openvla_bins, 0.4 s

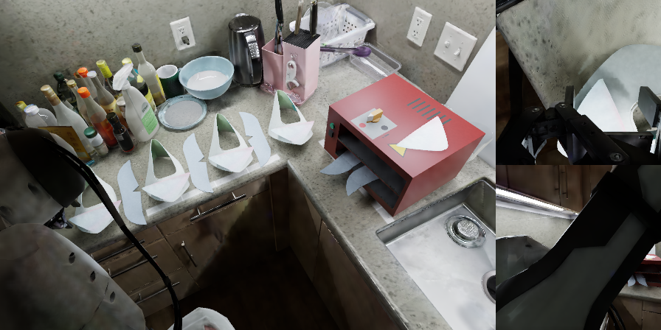R -517 150 964, 10 60 79, -1 -79 61, 66. Camera 862, -10 -61 -79

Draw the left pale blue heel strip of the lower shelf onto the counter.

146 95 93 128 128 124 192
